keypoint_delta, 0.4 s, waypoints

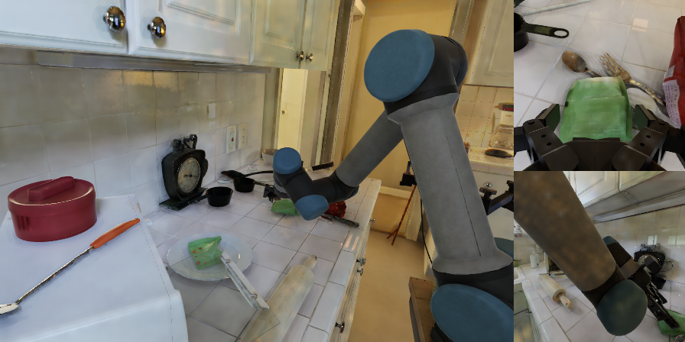R 123 427 1002, 11 71 70, 99 0 -16, 85. Camera 469, 2 31 95, 100 -6 0

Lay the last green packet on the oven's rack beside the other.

R501519506504501499495501500
